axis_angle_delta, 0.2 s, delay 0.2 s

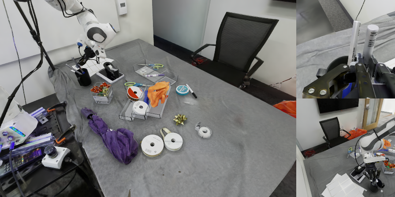R 375 301 136, -73 34 -60, 45 89 -5, 14. Camera 269 -714 629, 39 62 -68, 82 -57 -6

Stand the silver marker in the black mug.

position: -0.1 0.0 0.0; rotation: 0.07 0.90 0.42 0.2; gripper: 3.2
